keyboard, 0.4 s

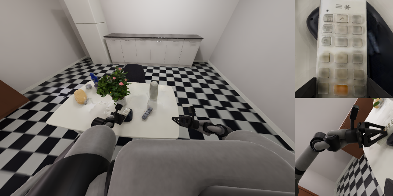R 175 468 275, -96 -11 25, 4 86 52, 72. L -210 598 375, 25 73 64, 93 0 -37, 42. Base. Camera 637, 0 71 70, 100 0 0

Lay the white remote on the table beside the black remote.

R> x1 L> d1 r4 s2 k1 x42
